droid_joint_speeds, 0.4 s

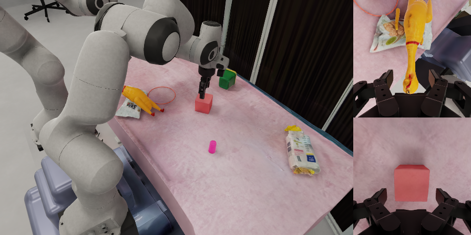R joints 18 32 6 -102 -4 134 32, 603 9 104, -1 1 -100, -78 -62 0, 85. L joints 12 -24 9 -157 -9 115 21, 291 317 203, -20 -29 -94, -63 -69 35, 62. Camera -1 -704 843, 38 60 -70, 84 -54 0

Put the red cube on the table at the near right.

[0.01, 0.00, -0.01, 0.00, 0.01, 0.00, -0.01, 0.01, 0.00, 0.00, 0.00, 0.00, 0.00, 0.00, 0.00, 0.28]
